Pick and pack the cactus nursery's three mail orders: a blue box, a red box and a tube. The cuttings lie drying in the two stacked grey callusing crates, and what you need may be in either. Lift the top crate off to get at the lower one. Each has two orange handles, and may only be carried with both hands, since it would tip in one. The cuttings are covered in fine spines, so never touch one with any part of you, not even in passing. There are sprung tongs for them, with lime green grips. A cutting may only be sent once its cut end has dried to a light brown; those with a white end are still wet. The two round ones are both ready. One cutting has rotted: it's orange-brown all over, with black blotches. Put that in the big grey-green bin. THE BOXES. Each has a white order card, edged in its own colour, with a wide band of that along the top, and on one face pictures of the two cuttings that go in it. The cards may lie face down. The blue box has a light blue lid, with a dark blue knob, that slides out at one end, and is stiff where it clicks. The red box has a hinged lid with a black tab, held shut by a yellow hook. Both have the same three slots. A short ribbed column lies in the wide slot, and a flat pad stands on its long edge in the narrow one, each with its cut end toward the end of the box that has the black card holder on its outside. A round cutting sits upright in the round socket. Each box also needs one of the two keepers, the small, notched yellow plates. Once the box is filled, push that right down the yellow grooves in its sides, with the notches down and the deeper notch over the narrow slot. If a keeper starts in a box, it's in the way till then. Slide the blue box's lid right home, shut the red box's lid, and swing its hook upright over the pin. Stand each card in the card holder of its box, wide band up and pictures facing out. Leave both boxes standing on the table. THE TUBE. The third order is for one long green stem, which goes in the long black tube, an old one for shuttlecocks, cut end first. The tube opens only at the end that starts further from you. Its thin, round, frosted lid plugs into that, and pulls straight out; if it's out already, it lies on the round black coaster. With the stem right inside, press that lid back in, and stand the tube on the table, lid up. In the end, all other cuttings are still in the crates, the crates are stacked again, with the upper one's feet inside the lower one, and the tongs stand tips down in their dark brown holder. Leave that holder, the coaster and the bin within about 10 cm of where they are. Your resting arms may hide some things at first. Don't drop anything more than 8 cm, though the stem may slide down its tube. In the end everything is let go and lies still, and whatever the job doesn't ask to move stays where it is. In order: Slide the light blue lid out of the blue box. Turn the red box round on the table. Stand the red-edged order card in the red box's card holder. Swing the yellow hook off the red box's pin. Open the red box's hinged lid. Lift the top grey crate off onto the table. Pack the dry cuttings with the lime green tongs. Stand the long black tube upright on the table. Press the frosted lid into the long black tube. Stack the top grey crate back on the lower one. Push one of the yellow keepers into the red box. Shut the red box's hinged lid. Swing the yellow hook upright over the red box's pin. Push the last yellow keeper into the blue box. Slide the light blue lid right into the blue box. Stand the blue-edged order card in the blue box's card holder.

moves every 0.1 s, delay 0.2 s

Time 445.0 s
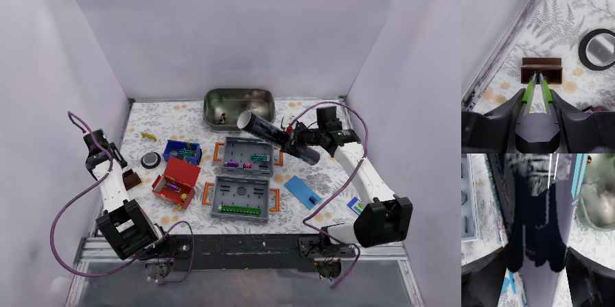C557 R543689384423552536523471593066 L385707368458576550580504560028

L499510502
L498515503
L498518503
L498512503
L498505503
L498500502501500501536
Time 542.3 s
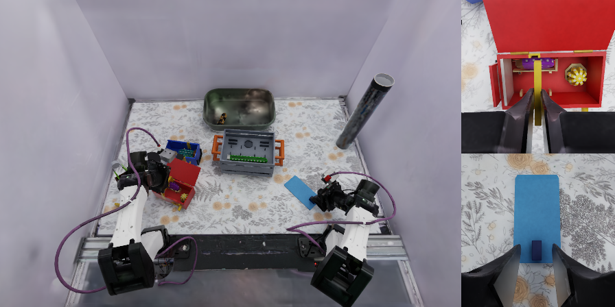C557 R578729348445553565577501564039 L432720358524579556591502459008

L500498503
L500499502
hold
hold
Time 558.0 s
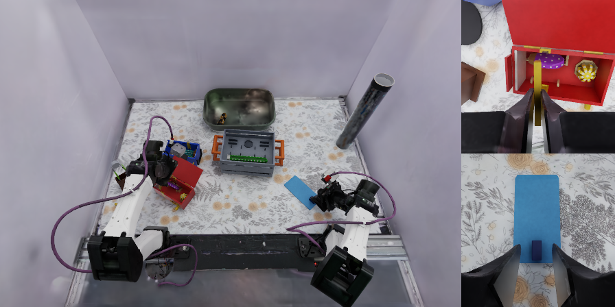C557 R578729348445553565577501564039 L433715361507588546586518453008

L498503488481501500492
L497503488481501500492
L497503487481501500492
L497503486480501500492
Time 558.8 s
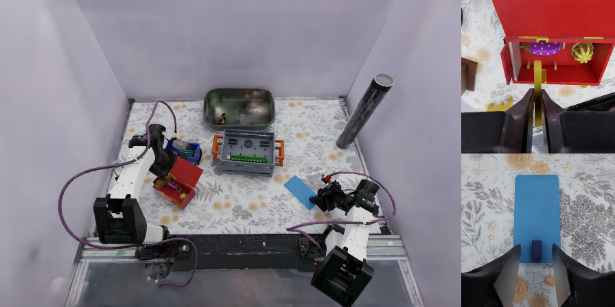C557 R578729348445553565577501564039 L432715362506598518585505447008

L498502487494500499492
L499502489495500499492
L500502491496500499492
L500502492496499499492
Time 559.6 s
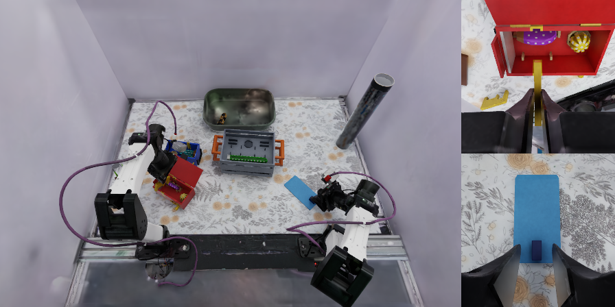C557 R578729348445553565577501564039 L431715358507599512585501447008

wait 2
L501503500
L502506500
L502508500
L502511501
L502512501
L502514501
L502514501
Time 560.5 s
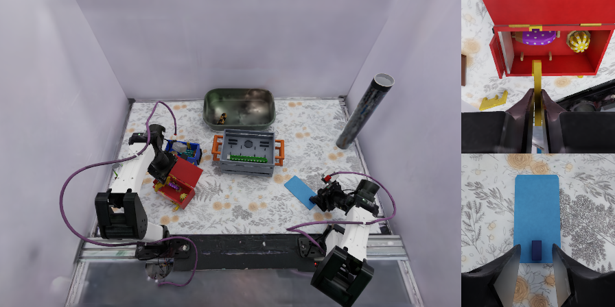C557 R578729348445553565577501564039 L431716358507599511585500447008

L502512501
L502512500
L502512500
L502514499
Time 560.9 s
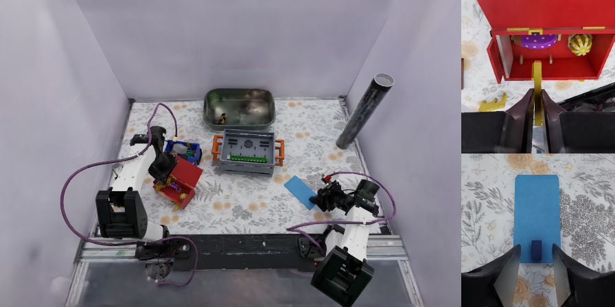C557 R578729348445553565577501564039 L431719358507599511585500447008

L502514499
L501513500
L501512500
L501511500
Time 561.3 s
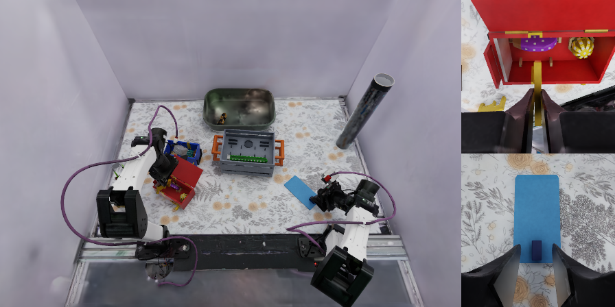C557 R578729348445553565577501564039 L431721358507599511585500447008

L501511499
L501510499
L501510499
L501510499
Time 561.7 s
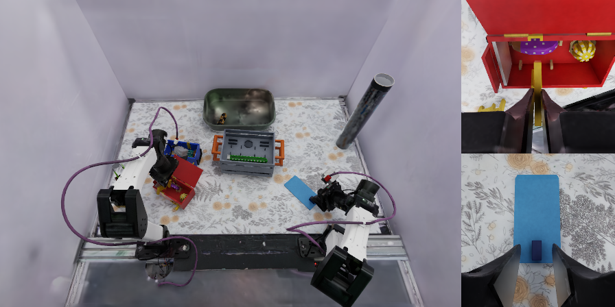C557 R578729348445553565577501564039 L431723358507599511585500447008

L500509499
L500508499
L501507499
L501506499
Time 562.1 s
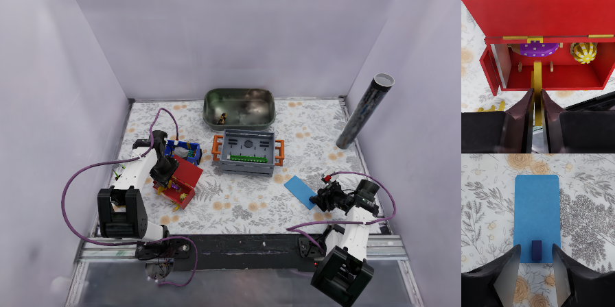C557 R578729348445553565577501564039 L431724358507599511585500447008

L501506498
L500505498
L500503500
hold
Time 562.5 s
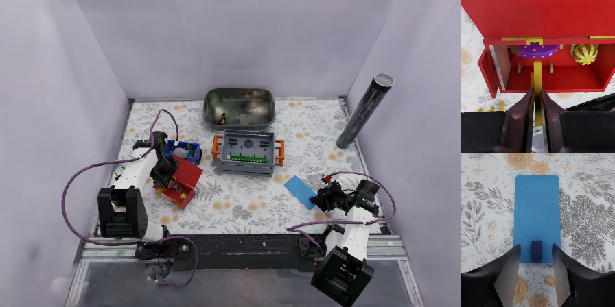C557 R578729348445553565577501564039 L431725358507599511585500447008

hold
hold
hold
hold
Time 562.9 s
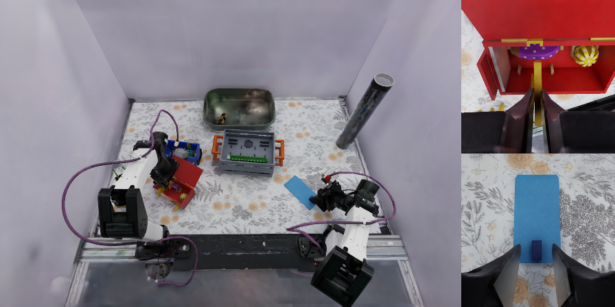C557 R578729348445553565577501564039 L431726358507599512585500447008

L501500500
L502500502
L502500503
L503499504
L502497505
L502496506
L503495507
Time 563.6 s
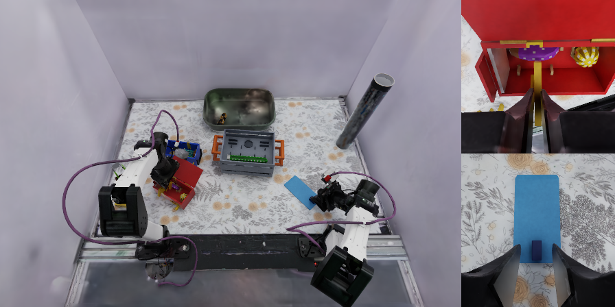C557 R578729348445553565577501564039 L431727358507599510585499447008

L503494508
L503494508
L503493509503500500492
L503492510503500500492
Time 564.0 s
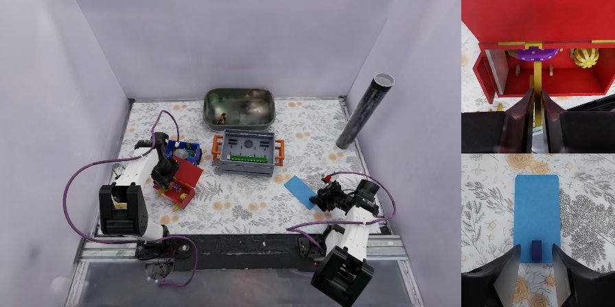C557 R578729348445553565577501564039 L432727358507599509585499447008

L503492510503500500492
L503492510503500500492
L503492510504500500492
L503491509504500500492
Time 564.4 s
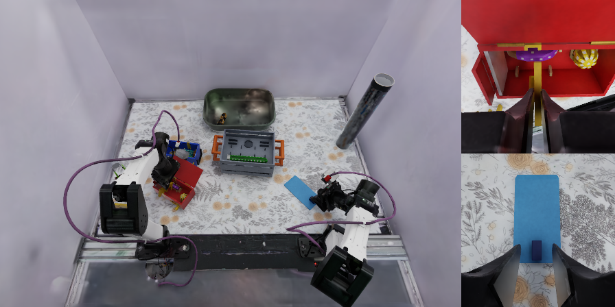C557 R578729348445553565577501564039 L432727358507599508585499447008

L502493508503500500492
L501495505
L500498502
hold
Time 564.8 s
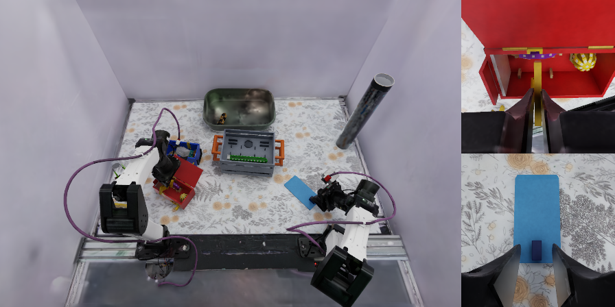C557 R578729348445553565577501564039 L432725360507599512585500447008

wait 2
L499500498
L499500497
L498499496
L498498495
L497495494
L497493494
L497490494
L498487496
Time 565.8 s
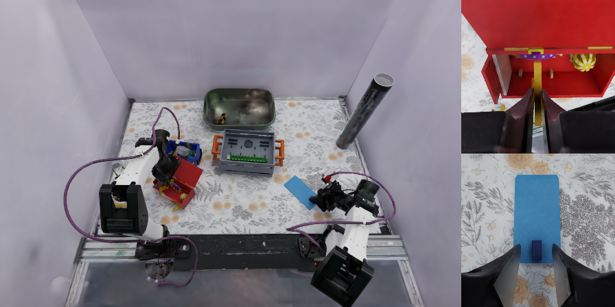C557 R578729348445553565577501564039 L432725360507599511585500447008

L499485498
L499484498
L500484498
L500484498
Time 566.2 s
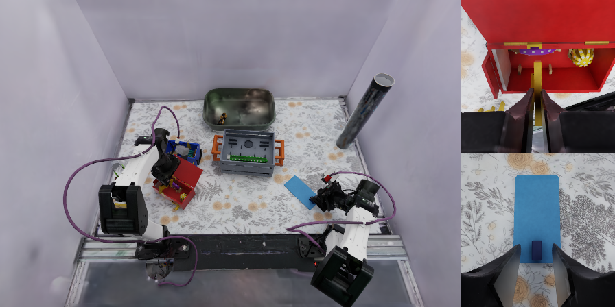C557 R578729348445553565577501564039 L433723360507599511585500447008

L500484498
L501484499
L502485500
L503487500
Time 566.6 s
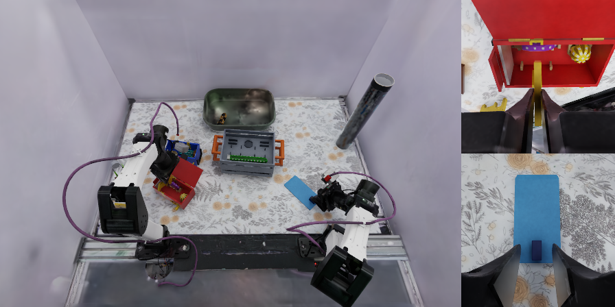C557 R578729348445553565577501564039 L433719361507599512585500447008

L503491500
L502494500
L501499498503500500492
L501502498507501500492
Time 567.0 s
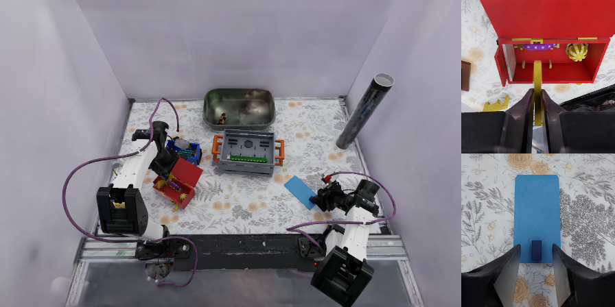C557 R578729348445553565577501564039 L434715362507599513585501447008

L500503497511501499492
L500504496514502499492
L500504498516502498492
L500506501516503498492
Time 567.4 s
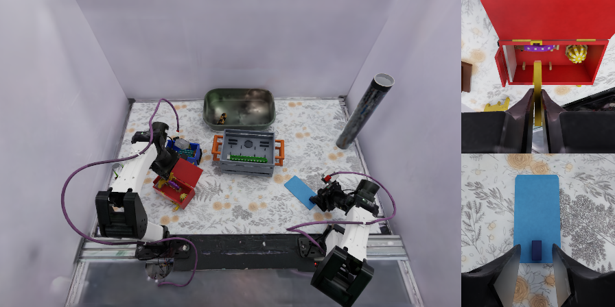C557 R578729348445553565577501564039 L434715361508598520585504447008

L501507503516503498492
L501507504516504498492
L501506505517505498492
L501506505518505498492
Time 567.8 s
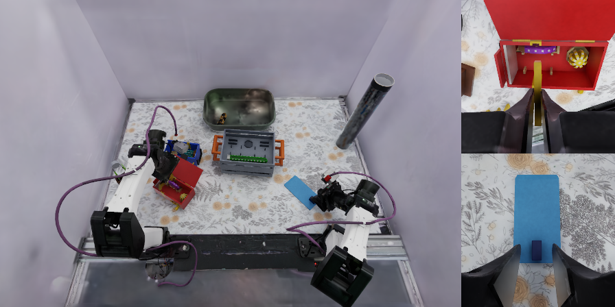C557 R578729348445553565577501564039 L434716360509594533584510447008

L500505506518505498492
L500505506518504498492
L499505507518504498492
L499505507518504498492
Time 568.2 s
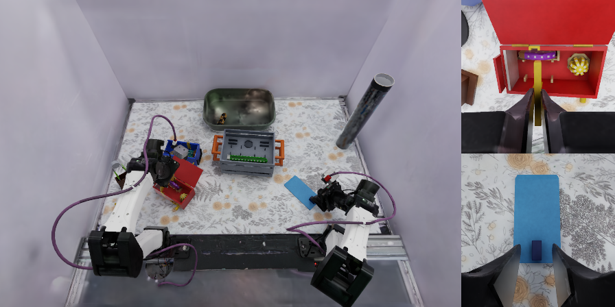C557 R578729348445553565577501564039 L435717359513588546583516447008

L499505507518504498492
L499504508519504499492
L499505508515504499492
L499506508510503500492
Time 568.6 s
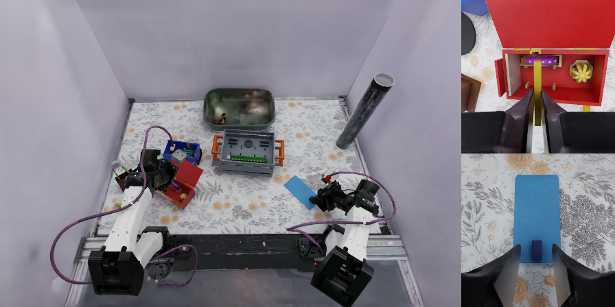C557 R578729348445553565577501564039 L435718359515580558583522448008

L499505509507503500492
L499507508505502501492
L499507506504502501492
L498507505502502501492
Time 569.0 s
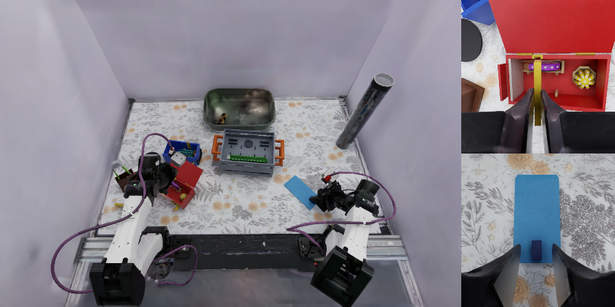C557 R578729348445553565577501564039 L435718359517575564582525449008

L498506505502502501492
L498505504502502501492
L498504504503502501492
L498504504503501501492
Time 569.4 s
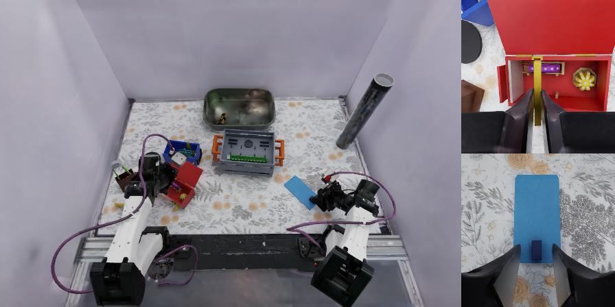C557 R578729348445553565577501564039 L435718360517575564582525449008

L498504503
L499503502
L499501502
hold
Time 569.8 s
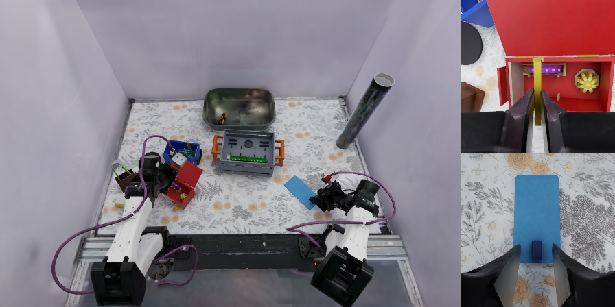C557 R578729348445553565577501564039 L435720360517574565581526448008

hold
hold
hold
hold
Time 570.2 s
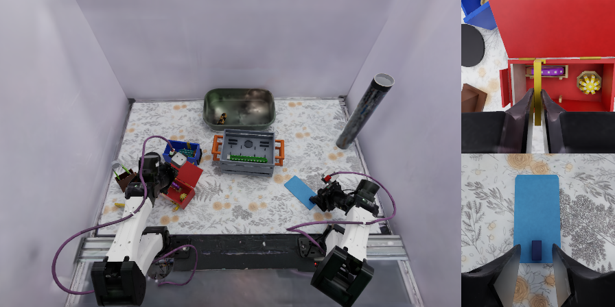C557 R578729348445553565577501564039 L435720361517574565581527448008

hold
L500501499498499501492
L500501499497498501492
L499500499496498503492
L498499498496498504492
L498498498496498504492
L498494500497498504492
L498493501498498503492
L498493501499498502492
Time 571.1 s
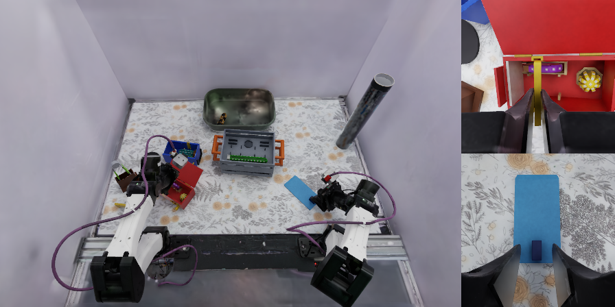C557 R578729348445553565577501564039 L435722360515578561580526447008

L498493501
L498494501
L498495501
L498495501
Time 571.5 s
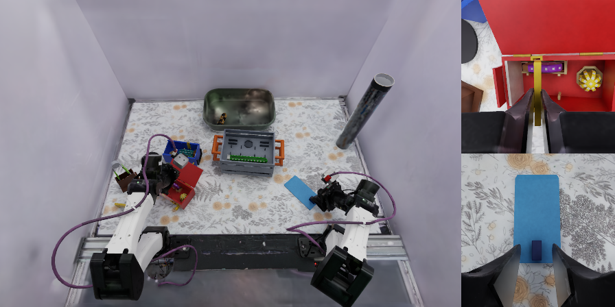C557 R578729348445553565577501564039 L435723360515578560580526446008

L498495501
L499495501
L499495501
L499495501
L499495501
L499496501
L500497501
L501498501
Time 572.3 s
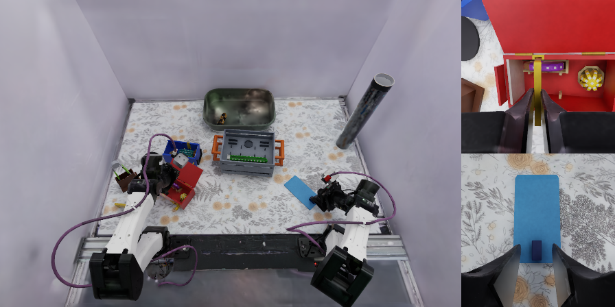C557 R578729348445553565577501564039 L434722360512579560581528448008

L501499501
L501499501
L501499501
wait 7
L501499500
L501499499
L501499498
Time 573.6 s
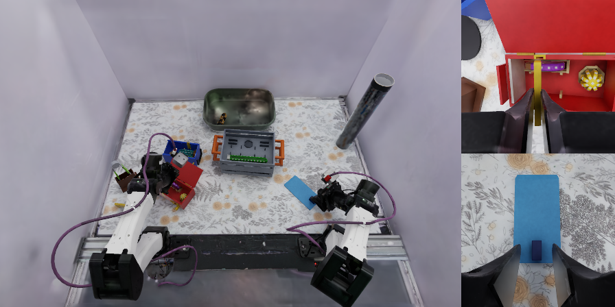C557 R578729348445553565577501564039 L434722360512579561581527448008

L501499498
L501499498
L501499498
L501499499
L501499500
L502499501
L502499502
L501500503
L500500503
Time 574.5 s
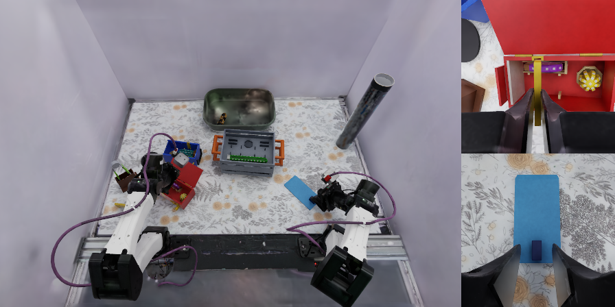C557 R578729348445553565577501564039 L435721360513578561580527447008

L499501503
L499501503
L499501503
L498501502
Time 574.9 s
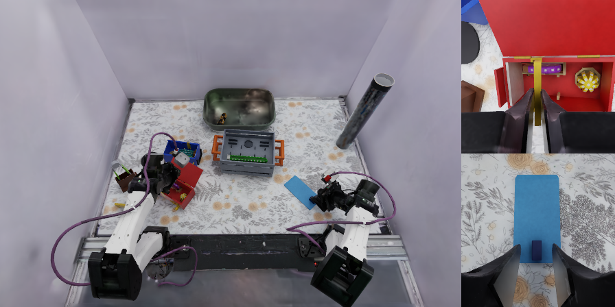C557 R578729348445553565577501564039 L436721361514578561580527447008

L498501502
L498501502
L498501502
L498501501
hold
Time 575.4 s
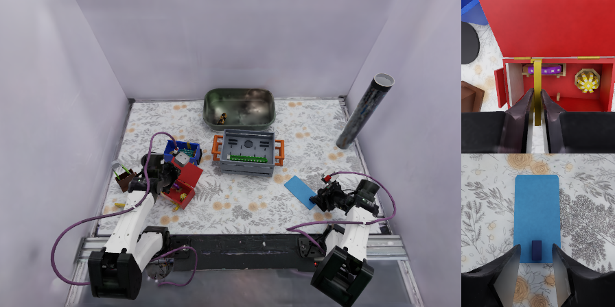C557 R578729348445553565577501564039 L436721361513578561581527447008

hold
hold
hold
hold
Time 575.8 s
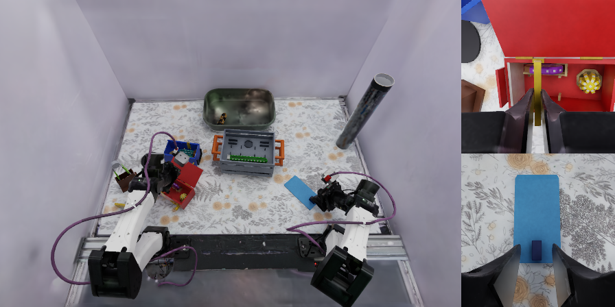C557 R578729348445553565577501564039 L435721361512578561581528448008

hold
L500501499502500499492
hold
L499502498503500498492
L500506497502501498492
L500509495501501497492
L500507496501501497492
L500506497501501496492
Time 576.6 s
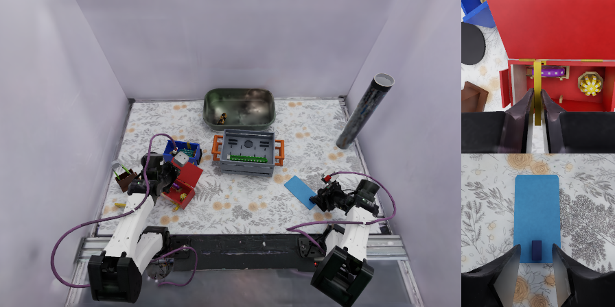C557 R578729348445553565577501564039 L435721361513575564581529449008

L500506498500502497492
L501507498499502497492
L501507498498502497492
L501507498497502497492
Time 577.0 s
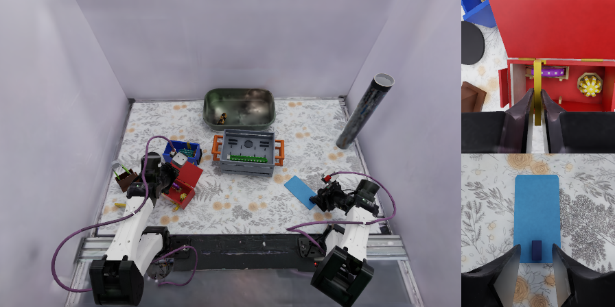C557 R578729348445553565577501564039 L435721361515574566582528451008

L500507497497502497492
L501507497497502498492
L501506497498502499492
L502506497
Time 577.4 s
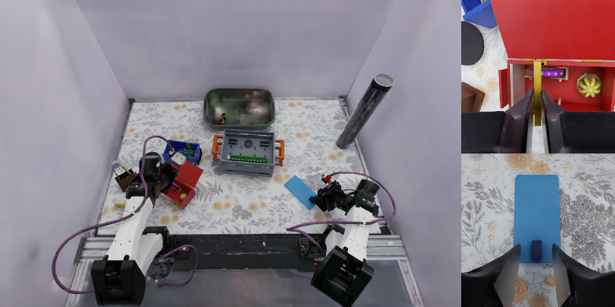C557 R578729348445553565577501564039 L435721361516573566583526451008

L501505498
L500502499
hold
hold
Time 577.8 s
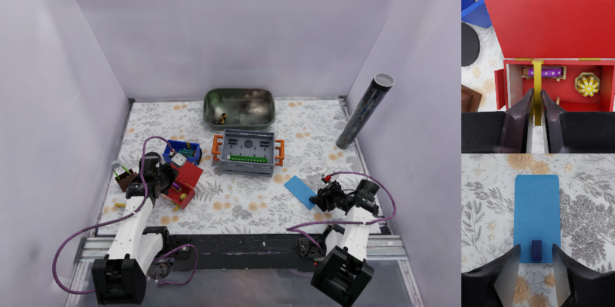C557 R578729348445553565577501564039 L435722361518574565582525449008

L499500499501500500492
L499500499502500500492
L499500499503500501492
L499502497
L498501496
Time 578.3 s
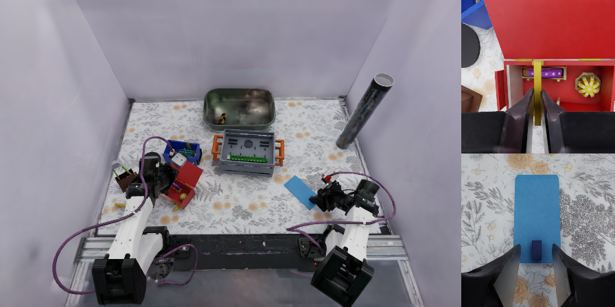C557 R578729348445553565577501564039 L435722361518573566582525449008

L498501496
L498501496
L497501495
L497501496
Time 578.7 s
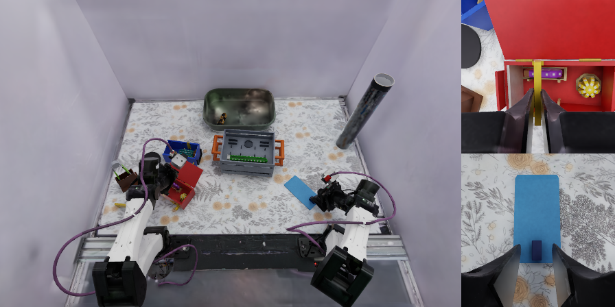C557 R578729348445553565577501564039 L435722361518572567582526449008

L498501496
L498501496
L499501496
L499501496
L499501497
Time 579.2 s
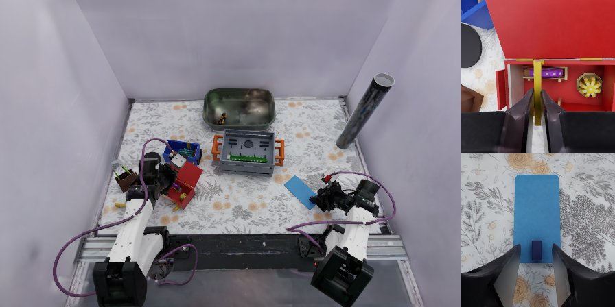C557 R578729348445553565577501564039 L435722361518572567582527449008

hold
hold
hold
hold
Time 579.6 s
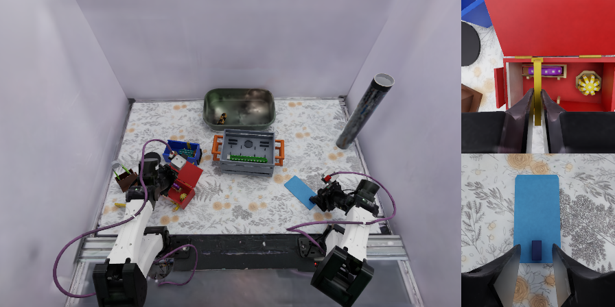C557 R578729348445553565577501564039 L435722360518573566582526449008

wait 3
L500500501499500499492
L499500501498499497492
L499500502497499496492
L499499502497500495492
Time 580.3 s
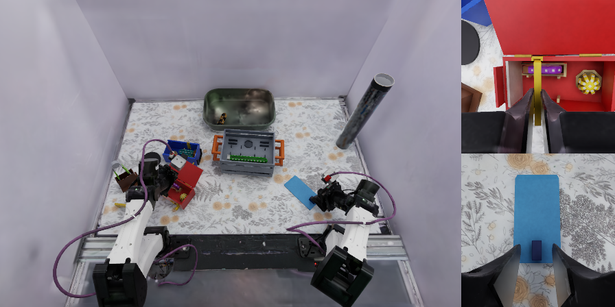C557 R578729348445553565577501564039 L434722360518573566582526449008

L499499503496500495492
L500497503497501495492
L501494504498501495492
L501494504498502496492
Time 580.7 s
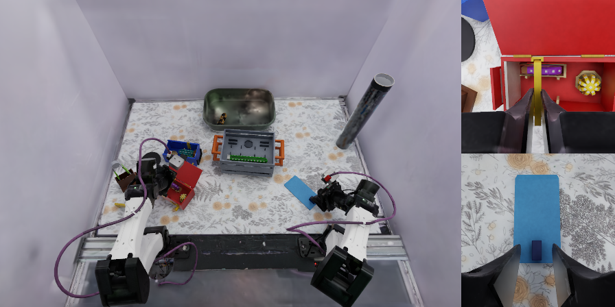C557 R578729348445553565577501564039 L433724360520575563584520450008

L501494504498502496492
L501494504497502495492
L501493504498501495492
L501493504498501495492
